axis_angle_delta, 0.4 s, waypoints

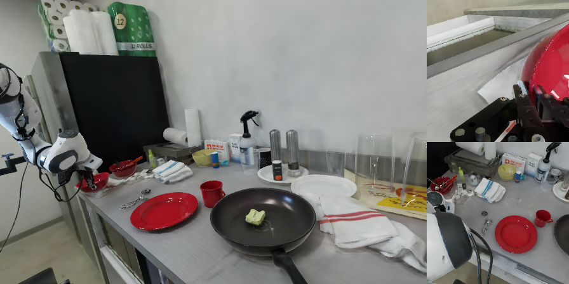R 433 558 56, 19 46 -87, 20 85 49, 6. Camera 199 -615 426, 67 71 -22, 70 -70 -14

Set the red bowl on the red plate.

position: 0.0 -1.5 4.5; rotation: 0.22 0.72 -0.66 0.5; gripper: 0.0
